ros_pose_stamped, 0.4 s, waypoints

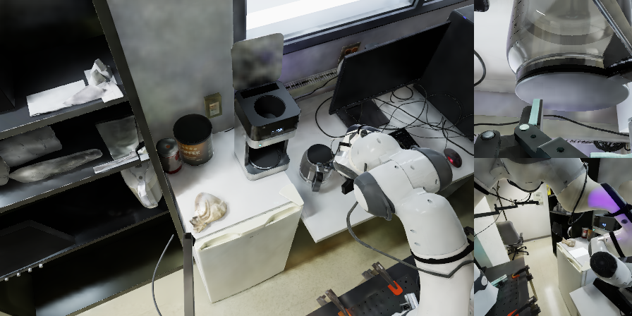R 681 -194 55, 72 0 -69, -5 100 -6, 84. Camera 78 532 1267, 53 -26 -81, -44 -90 0
pose: {position: {x: 0.6808, y: -0.1936, z: 0.0554}, orientation: {x: -0.034, y: 0.919, z: -0.016, w: 0.392}}
gripper: {position: 0.0839}

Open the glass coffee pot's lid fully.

pose: {position: {x: 0.6788, y: -0.2087, z: 0.0538}, orientation: {x: -0.029, y: 0.922, z: -0.034, w: 0.385}}
gripper: {position: 0.0834}
